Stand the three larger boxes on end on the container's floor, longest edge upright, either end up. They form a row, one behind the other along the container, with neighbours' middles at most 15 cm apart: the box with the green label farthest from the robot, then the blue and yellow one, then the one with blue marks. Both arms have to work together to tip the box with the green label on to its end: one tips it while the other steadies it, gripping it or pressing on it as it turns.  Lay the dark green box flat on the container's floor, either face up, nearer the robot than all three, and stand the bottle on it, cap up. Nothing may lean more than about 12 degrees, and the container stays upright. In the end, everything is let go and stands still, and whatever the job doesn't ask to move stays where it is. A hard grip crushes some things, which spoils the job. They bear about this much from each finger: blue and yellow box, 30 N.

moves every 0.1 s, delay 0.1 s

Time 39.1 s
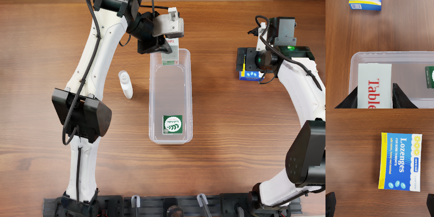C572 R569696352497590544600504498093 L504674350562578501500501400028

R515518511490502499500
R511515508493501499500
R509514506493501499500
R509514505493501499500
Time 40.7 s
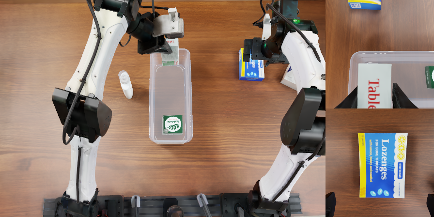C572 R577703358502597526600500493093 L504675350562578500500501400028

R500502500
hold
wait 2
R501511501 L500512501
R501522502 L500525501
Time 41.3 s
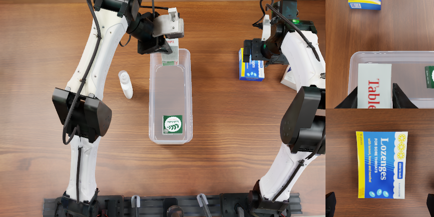C572 R577703358502597526600500493093 L504676350562578500500500400028

R501532499 L500532500499500501500
R500540492496499501500 L500524500
R499540491495499501500 L501517503503500500500
R499529491496499501500 L500505501
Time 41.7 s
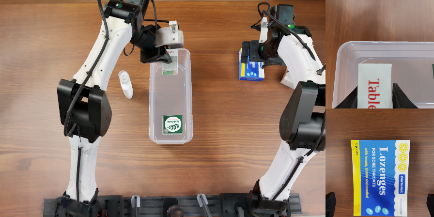C572 R578711360502596528600500493093 L504692350561579496500495400028

R498524491497499501500 L501503503503500500500
R498521492 L502505505504500500500
R498523491497499501500 L502508505503500500500
R498523490496500501500 L502510503
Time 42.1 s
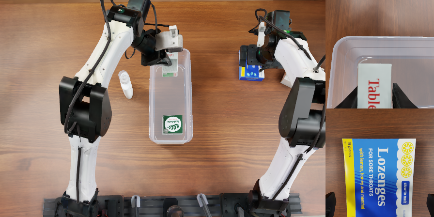C572 R578716361502596529600500493093 L504696351561579497500496400028

R497520490496500501500 L502509503
R498517491497500501500 L502510502
R498515491 L502510502
R498515490 L502510502
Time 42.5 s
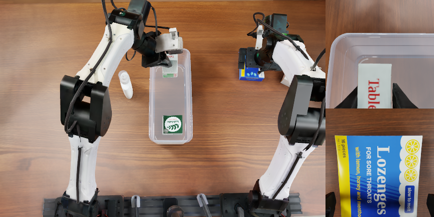C572 R578720360502596528600500493093 L504700352561579497500497400028

R498516490497499501500 L502511502
R498516491497499501500 L502513502
R498514490497499501500 L502511502
R497512490497500501500 L502508501
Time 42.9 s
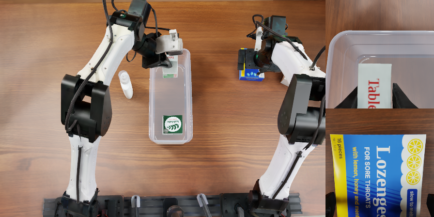C572 R578722360502596528600500493093 L505702352561579498500497400028

R497510491497499501500 L502505501
R497509491 L502504501
R497509491 L502503502
R497509492 L502504502
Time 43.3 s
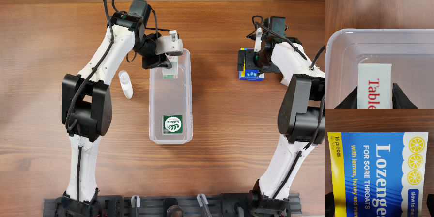C572 R578723360502596527600500493093 L505703352561579498500497400028

R498506494 L501503501
R498504496 L501502501
R499502497
hold
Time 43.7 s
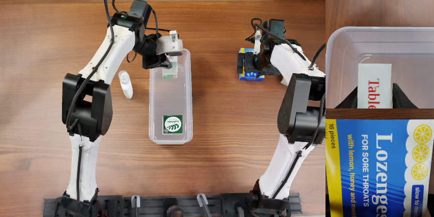C572 R578725358502597525600500493093 L505704352561579498500498400028

hold
hold
R500499501500501500495 L500500500500500500514
R500499501500501500495 L500500500500500500514
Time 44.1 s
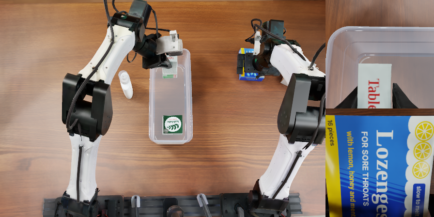C572 R578725358502597525600500494093 L504704353561579498500497400031

R500499501500500500494 L500500500500500500508
R500499501500500500494
R500499501500500500494
R500499501500500500494
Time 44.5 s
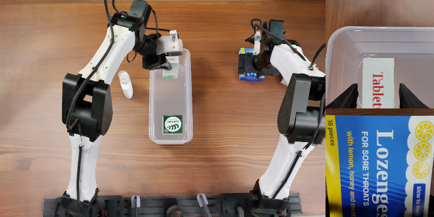C572 R578725358502597525600500494085 L504704353561579498500498400041

R500499501500500500494
R500499501500500500494
R500499501501500500494
R500499501501500500494
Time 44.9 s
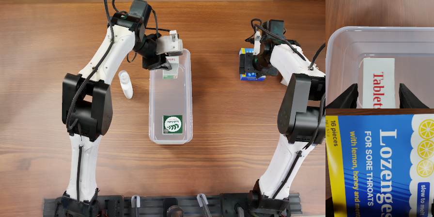C572 R578725358502597525600500494077 L504704353561579498500498400041

R500499501500500500494
R500499501500500500495
R500499501501500500495
R500499501501500500507
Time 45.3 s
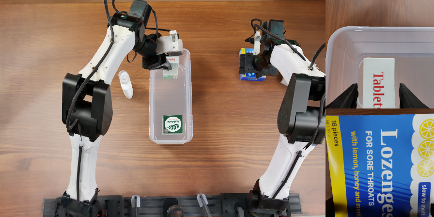C572 R578725358501597525600500494076 L504704353561579498500498400041

hold
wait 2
R499485500 L501496502
R499472499 L502492503
R488462490510499500500 L502480505
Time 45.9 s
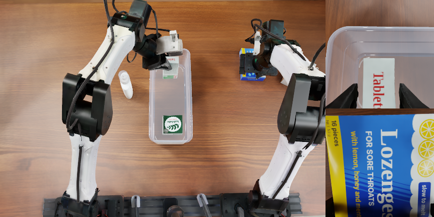C572 R578725357501597524600500494076 L505704353561579498500497400041

R477453486521498500500 L503468506
R470452477524497500500 L503460502501500499500
R465459473522497501500 L504459497501499499500
R473475477515498502500 L504468495
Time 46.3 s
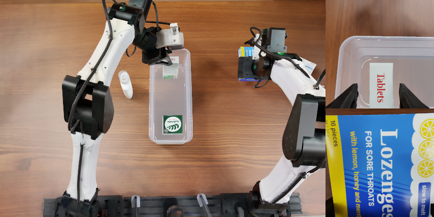C572 R572714352501590543600500497076 L505696353560580497501496400041

R475480475514499502500 L505470485498499500506
R474478475517499502500 L507467476496498500506
R476478478515499502500 L508466477
R477475478516499501500 L508460471498498498505
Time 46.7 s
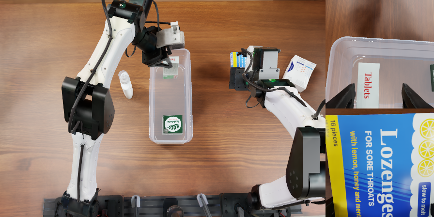C572 R563709345497581558600502501076 L505693349559580493503489401047

R477476477518500501500 L507459466496498499505
R480480477515500501500 L506464469496498499500
R480479477516501501500 L508465468496498498500
R479478476518501501500 L507465464495497498500
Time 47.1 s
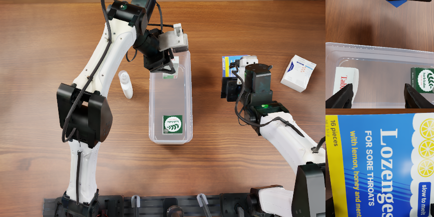C572 R555702338494569572600503505076 L506687342559580490506483402051

R482481478515501500500 L506467467496498498500
R483480478515502501500 L507464466496498498509
R482479477517502501500 L507464463494497498509
R485482479515502501500 L507467467495498497500
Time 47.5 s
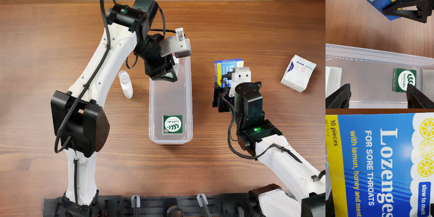C572 R547696331491555583599502510076 L507682333558581486509476403058

R486482478516503501500 L508466465495498497500
R484482476518503501500 L507465462494497497500
R487485478515503500500 L506468466495498497500
R489486477515504500500 L506469469496498497507
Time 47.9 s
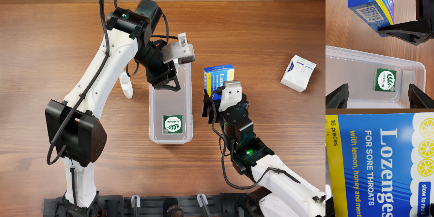C572 R538690324486537592599502515076 L508677324557580481512469406060

R486486475518504501500 L505472471496498497507
R490489478515504500500 L505476474496499498500
R489496481511505497500 L504478481498500497500
R483498482510505497500 L503481487500500497500
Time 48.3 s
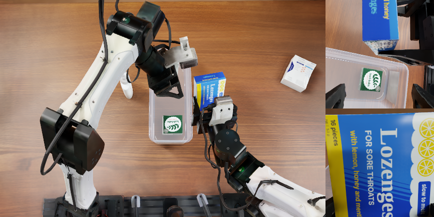C572 R529684317482518597598503517076 L509674318558579479515464408066

R482498484509504497500 L502481489501500497500
R485498489504506495500 L502482489502501497500
R486496494502506495500 L502482490502501496500
R483488499502505498500 L502482489502501496500
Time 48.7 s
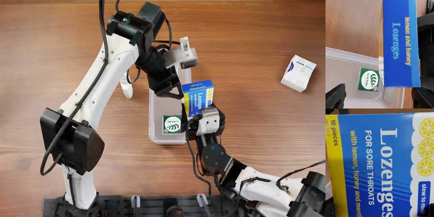C572 R522684312484510598599499517076 L509673318558579478516463408066

R481485500502503500500 L503483491502501496500
R480486499 L504488493501501497500
R486487500502502501500 L502497497
R489489501 L500502500
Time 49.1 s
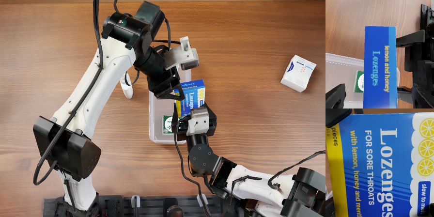C572 R516682312485510598599497515076 L510668315560577480514465407066

R490489500 L499503501
R490490500 L499503501
R491489500 L499503501
R492490500 L499503501
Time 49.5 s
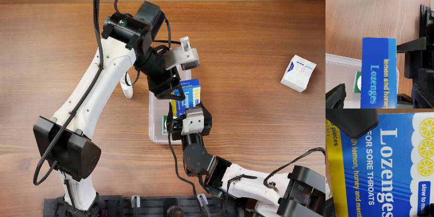C572 R513681312486510599599496515076 L510668315561577480514465407066

R491490500 L499503501
R493491500 L499503501499500501495
R495492500 L499503501499500501495
R497493499 L499502502500500501494
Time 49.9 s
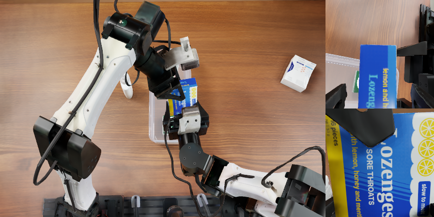C572 R511680313486509599599496514076 L510668315560577479514464408063

R497493499 L500502503500500501494
R497493500 L500502502500500501494
R497493500 L500502503500500500494
R498494500 L500502503501500500494
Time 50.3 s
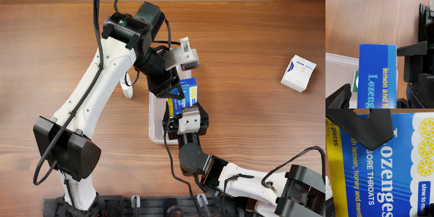C572 R511679312486509599599497514076 L510668314560577479514464408054

R499496499 L500502503500500500494
R500498500 L500501502500500500494
R500498500 L500501502500500500494
R500498500 L500499502501500500494
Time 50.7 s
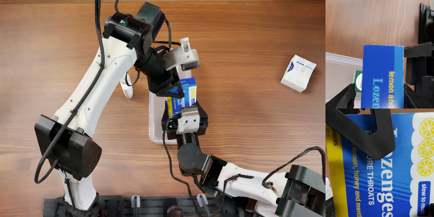C572 R510679312487509599599497513076 L510669315560577478514463408045

L500498501501500500494
L500498502501500500494
L500499502502500500494
L500500502502500500494
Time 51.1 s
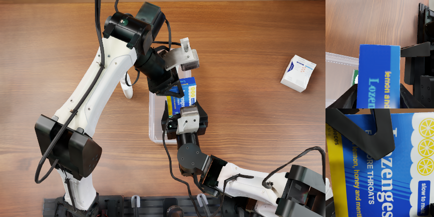C572 R510679312487509599599497513076 L510669314560577478514462408037

L500500502501500500494
L499500502501500500494
L500500502501500500495
L500500501501500500495
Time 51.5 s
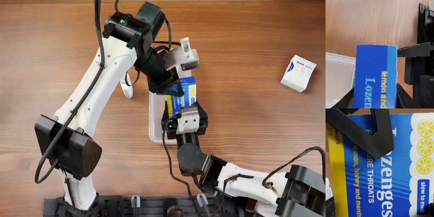C572 R510679312487509599599496513076 L510669314560577478514463408033

L500500501501500500507
hold
hold
hold
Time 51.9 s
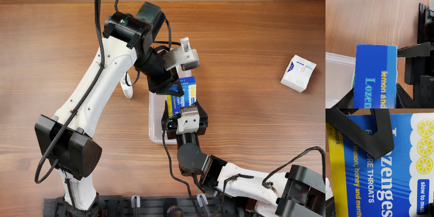C572 R510679312487509599599496513076 L510669314560577478514463408032

R500499500500500501519
R500499500500499501519
R500501500500499500510 L500500498
R499503500 L500498496
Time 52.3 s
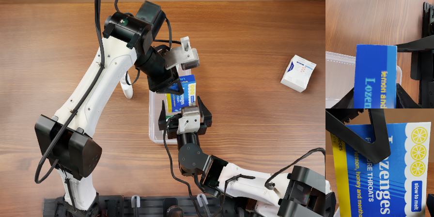C572 R511677312487507599599498513093 L510669316559578480514466407032

R499505500 L501498495
R499505500 L501498495
R500505500 L501498496
R500505500 L501498496
